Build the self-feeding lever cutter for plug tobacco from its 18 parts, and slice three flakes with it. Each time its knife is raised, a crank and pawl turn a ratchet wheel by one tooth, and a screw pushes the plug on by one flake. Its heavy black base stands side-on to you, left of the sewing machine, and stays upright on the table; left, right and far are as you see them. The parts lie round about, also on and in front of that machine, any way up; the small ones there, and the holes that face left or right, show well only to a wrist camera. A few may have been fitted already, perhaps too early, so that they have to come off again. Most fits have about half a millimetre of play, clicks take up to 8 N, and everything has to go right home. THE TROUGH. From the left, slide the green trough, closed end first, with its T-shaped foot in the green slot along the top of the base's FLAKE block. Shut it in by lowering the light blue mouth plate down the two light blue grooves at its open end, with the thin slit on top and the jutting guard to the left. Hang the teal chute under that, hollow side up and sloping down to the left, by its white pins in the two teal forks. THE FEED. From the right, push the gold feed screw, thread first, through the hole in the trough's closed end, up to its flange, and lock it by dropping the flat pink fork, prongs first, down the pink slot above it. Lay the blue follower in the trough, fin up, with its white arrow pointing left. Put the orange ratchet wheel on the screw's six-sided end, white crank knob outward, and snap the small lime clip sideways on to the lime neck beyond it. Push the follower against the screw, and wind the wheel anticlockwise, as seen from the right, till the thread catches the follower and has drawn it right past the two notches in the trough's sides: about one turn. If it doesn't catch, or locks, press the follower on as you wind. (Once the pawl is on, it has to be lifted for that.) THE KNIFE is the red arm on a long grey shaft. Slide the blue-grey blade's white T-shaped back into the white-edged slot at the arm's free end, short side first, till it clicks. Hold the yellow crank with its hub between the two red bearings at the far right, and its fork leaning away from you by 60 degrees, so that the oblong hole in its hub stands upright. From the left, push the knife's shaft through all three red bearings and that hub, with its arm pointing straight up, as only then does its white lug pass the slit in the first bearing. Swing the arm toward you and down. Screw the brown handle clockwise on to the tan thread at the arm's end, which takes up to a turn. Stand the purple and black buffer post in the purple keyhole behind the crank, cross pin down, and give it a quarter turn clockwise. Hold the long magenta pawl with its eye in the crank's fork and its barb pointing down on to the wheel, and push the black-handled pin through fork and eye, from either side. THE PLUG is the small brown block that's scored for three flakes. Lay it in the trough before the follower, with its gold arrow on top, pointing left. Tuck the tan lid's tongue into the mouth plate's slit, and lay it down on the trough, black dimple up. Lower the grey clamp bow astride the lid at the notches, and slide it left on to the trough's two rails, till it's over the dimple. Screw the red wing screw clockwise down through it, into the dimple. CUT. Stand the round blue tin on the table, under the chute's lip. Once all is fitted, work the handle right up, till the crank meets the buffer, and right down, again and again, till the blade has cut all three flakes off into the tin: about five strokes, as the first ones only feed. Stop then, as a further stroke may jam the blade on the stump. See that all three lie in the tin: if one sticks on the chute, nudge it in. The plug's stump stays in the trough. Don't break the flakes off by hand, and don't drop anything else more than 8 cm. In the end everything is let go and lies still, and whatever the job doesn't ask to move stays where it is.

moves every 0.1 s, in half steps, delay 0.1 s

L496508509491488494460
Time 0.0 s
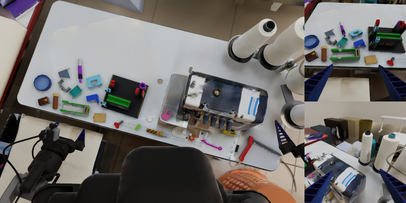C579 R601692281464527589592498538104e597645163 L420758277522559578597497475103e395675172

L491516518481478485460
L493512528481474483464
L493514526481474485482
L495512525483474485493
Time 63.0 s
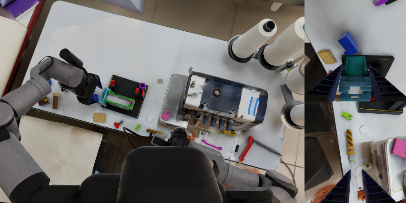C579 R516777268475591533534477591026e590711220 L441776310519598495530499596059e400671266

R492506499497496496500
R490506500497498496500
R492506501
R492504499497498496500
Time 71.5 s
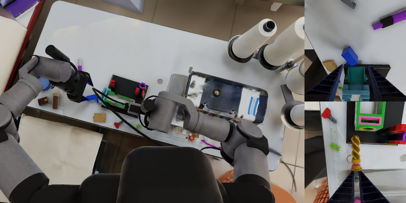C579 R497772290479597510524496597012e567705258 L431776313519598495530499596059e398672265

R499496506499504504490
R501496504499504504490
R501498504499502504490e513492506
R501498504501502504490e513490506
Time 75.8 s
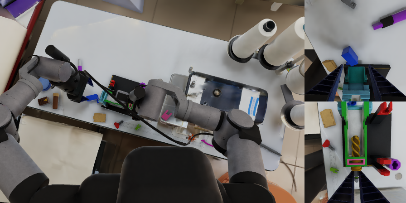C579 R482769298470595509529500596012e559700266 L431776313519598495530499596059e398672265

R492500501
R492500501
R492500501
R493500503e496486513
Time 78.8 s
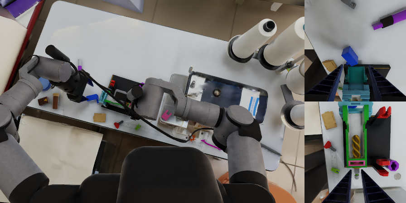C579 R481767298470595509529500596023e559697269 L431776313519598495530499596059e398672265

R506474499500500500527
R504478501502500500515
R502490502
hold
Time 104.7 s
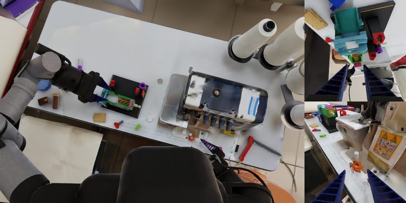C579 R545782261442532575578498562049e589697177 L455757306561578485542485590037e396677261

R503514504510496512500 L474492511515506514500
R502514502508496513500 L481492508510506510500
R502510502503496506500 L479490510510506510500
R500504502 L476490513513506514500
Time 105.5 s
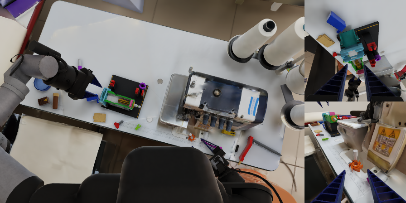C579 R545784262438523575577500564049e587702183 L445755310545589496551478583037e390669258

L478490510512506512500
L481490510512506510500
L481492510512504510500
L483494509510504510500
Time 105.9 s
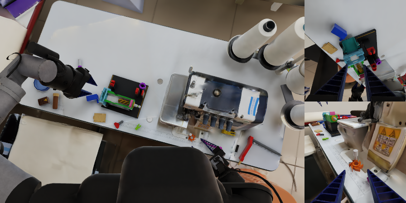C579 R545784262438523575577500564049e587702183 L440754312537593502555476580037e388666256

L487494508510504508500
L487492508507504507500
L487494506507504507500
L489494506507502507500
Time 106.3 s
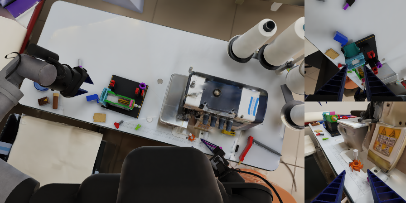C579 R545784262438524575577500564049e587702183 L436753313532595507559475577037e387664254

L493494503505502503500
L494496503505502503500
L493496505505502505500
L493496503505502505500
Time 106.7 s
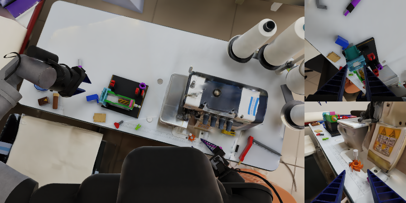C579 R545784262438523575577500564049e587702183 L434752314528595510561474575037e386662253

L493494505
L495496505505502503500
L495496505
L497496505502502502500
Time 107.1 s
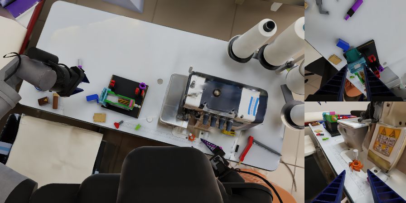C579 R545784262438523575577500564049e587702183 L433752314525596513562474574037e385661253

L497496505503502504500
L495496505
L496496503502502502500
L494496503505502503500
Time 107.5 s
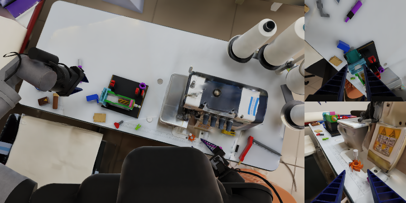C579 R545784262438523575577500564049e587702183 L432751315524596514563474573037e385660253

L494496503
L496496503502502502500
L494498503502500502500
L494498503503500504500
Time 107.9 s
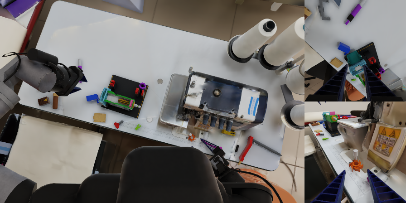C579 R545784262438523575577500564049e587702183 L431751316522596516565474572037e385660252

L496498503
hold
hold
hold
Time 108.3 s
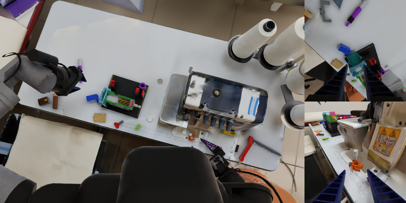C579 R545784262438523575577500564049e587702183 L430751316521596516565474571037e384659252

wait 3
R497502505
R492504510
R490504510
R489504508
R493504507
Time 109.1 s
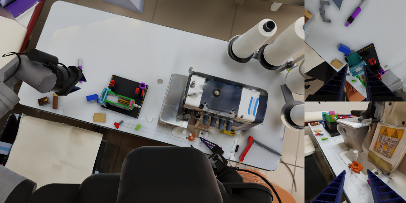C579 R544785264438524574577500564049e587703184 L430751316521596516565474571037e385659252

R493504507
R495504507
R493502505
R495502505
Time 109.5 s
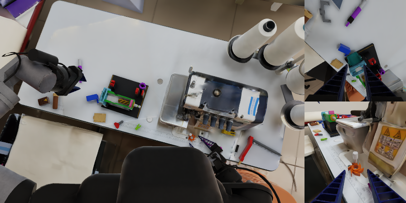C579 R543785265438524574577500564049e586704185 L430751316521596516565474571037e385659252

R493502505
R495502505
R494502503
R496502503
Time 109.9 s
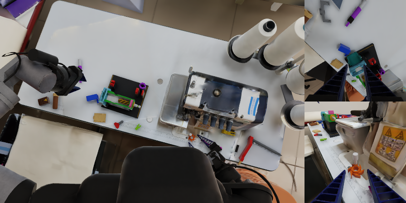C579 R542785266438524574577500564049e586704185 L430751316521596516565474571037e385659252

R496502503
R495502505
R494502503
R494502503
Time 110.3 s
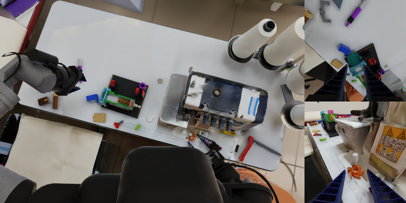C579 R541786267438524574577500564049e586705186 L430751316521596516565474571037e385659252

R495502505
R495502505
R494502503
R496504503
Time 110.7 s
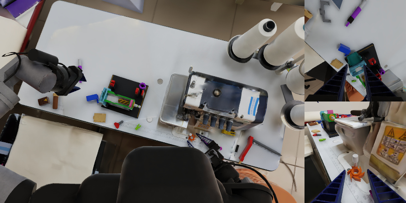C579 R541786268438524574577500564049e586705186 L430751316521596516565474571037e385659252

R498502502500500500460
R498500500500500500460
R498500498500500500463
R500500498500500500463
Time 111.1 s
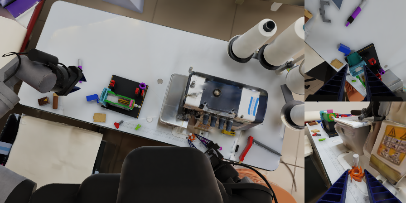C579 R540786268437524574576499564037e585705186 L430751316521596516565474571037e385659252

R500500498500500500463
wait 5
R496488499504496497490
R491478498505492495490
R491474498505490493490
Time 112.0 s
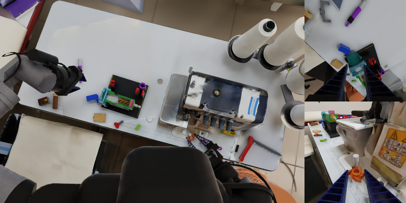C579 R539784268436523573575497566037e587704186 L430751316521596516565474571037e385659252

R485478495510484486490
R477484494516476479490
R485492497510484488490
R486492499510484488490
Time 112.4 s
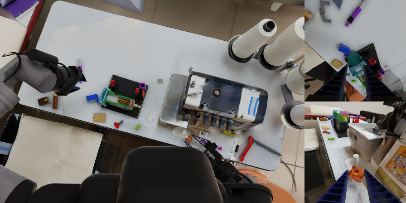C579 R536781266430525567565484574037e590702185 L430751316521596516565474571037e385659252

R479490496515476481490
R475486498518472478490
R473486499519472480490
R473486499519472480490
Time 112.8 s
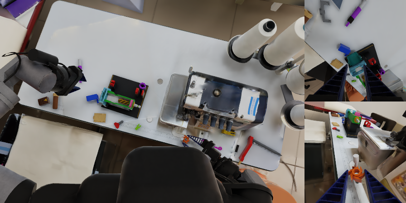C579 R531779265422528556547467582037e594700188 L430751316521596516565474571037e385659252

R473488499519472480490
R474488501519472480490
R474488503521472480490
R474486503521472480490e516494519
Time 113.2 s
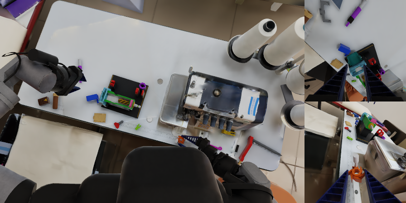C579 R526777264417533545527452584037e598698192 L430751316521596516565474571037e385659252

R472486503521472480490
R475486507521474482490
R474486505521474482490
R474488501521474482490
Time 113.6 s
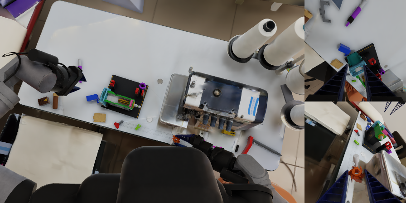C579 R520775264414541532499437577037e603697198 L430751316521596516565474571037e385659252

R474486501521472482490
R474488503521472482490
R474488505523472481490
R474488503523474481490
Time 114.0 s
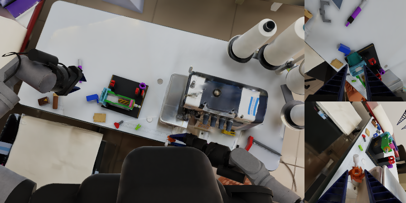C579 R515773263415549522475427564037e608694207 L430751316521596516565474571037e385659252

R474486501521474484490
R474486501521472484490
R476488502523472483490
R476488504523470483490
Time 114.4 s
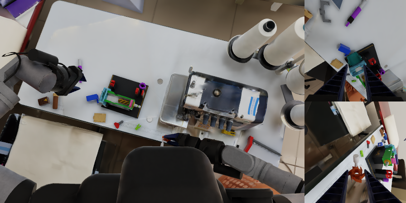C579 R510772264419556514455423545037e611690220 L430751316521596516565474571037e385659252

R476488502521470484490
R477488508521470484490
R478488510521472484490
R478486514521472484490
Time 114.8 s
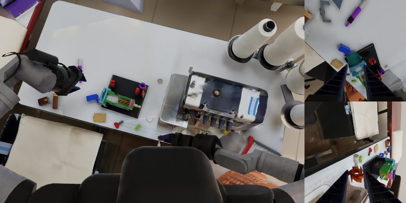C579 R506771264424564506439425525037e611689230 L430751316521596516565474571037e385659252

R478488512520472486490
R479486516522472486490
R481488516521472484490
R479486518519472484490
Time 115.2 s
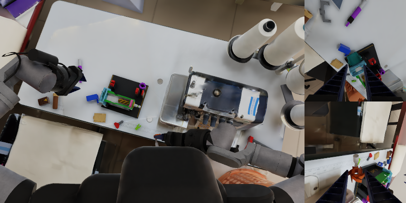C579 R502769265432574501426432497037e607691235 L430751316521596516565474571037e385659252

R479488520521472484490
R481490518521472484490
R481490516521470484490
R481490518521470482490
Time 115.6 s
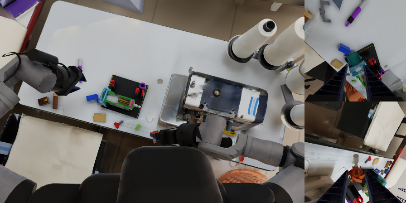C579 R499768269442582499422444472037e602693243 L430751316521596516565474571037e385659252

R483490517521472482490
R483490519521472484490
R486492521521472484490
R486494525521472484490
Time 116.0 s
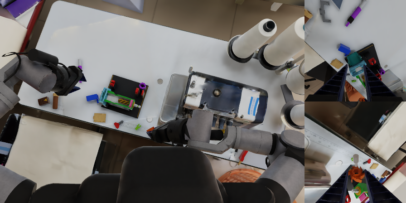C579 R496766272453588501424461448037e595694252 L430751316521596516565474571037e385659252

R489496527521472482490
R491498530523474481490
R493498530523474483490e465498531
R495500529521472482490
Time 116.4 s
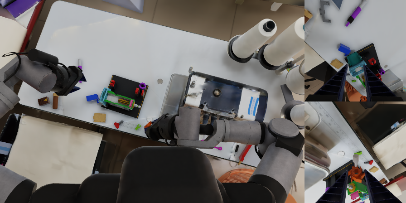C579 R494766277464593508432480429037e588693260 L430751316521596516565474571037e385659252

R493500530521472482490
R494498534523474483490
R496498531523474481490
R497498519514486489490
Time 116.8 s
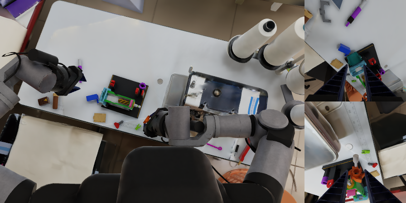C579 R494766282473595515445498417037e582692266 L430751316521596516565474571037e385659252

R497498517512486490490
R500500520516482485490
R496496521514484489490e475476529
R497498519512486490490e477472529
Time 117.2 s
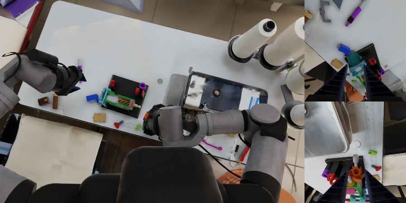C579 R493766286480595523457512411037e576689270 L430751316521596516565474571037e385659252

R498498521516484487490
R498498521516484487490
R498498511509490492490
R498500511e487480517
